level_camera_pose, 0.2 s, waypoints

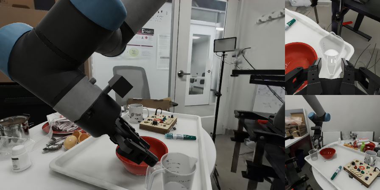R 9 174 271, 68 71 20, 29 0 -96, 42. Camera 307, 0 18 98, 100 -1 0
R502543318568571520529500404042

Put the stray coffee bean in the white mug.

R504544322568571520528500404042
